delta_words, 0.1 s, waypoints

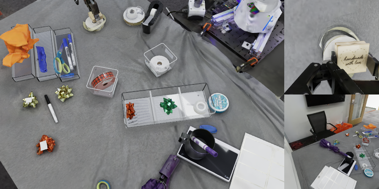R -209 807 807, 18 97 -14, 48 -21 -85, 54. Camera 863, 0 89 45, 100 0 0

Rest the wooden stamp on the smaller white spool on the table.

R left 9 down 13 near 3 tipnear 1 cw 1 tipleft 2 close 40
